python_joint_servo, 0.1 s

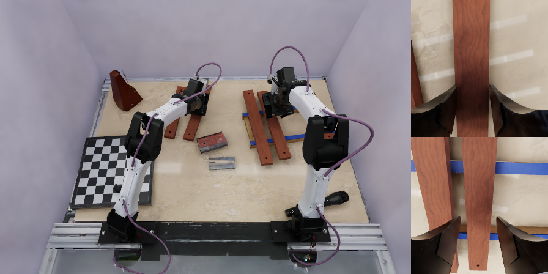R joints 4 117 94 -43 -2 -6, 452 -268 89, 39 7 -92, 18 -98 0, 57. L joints -26 141 111 -21 -7 -8, 541 60 19, 62 -17 -77, -26 -97 0, 46. Camera -159 -1 963, 51 2 -86, 0 -100 -3
right.servo_j([0.072, 2.036, 1.639, -0.757, -0.033, -0.097])
right.gripper.move(0.057)
left.servo_j([-0.455, 2.454, 1.933, -0.360, -0.121, -0.139])
left.gripper.move(0.046)

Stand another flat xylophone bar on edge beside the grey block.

right.servo_j([-0.007, 1.852, 1.487, -0.778, -0.231, -0.324])
left.gripper.move(0.000)
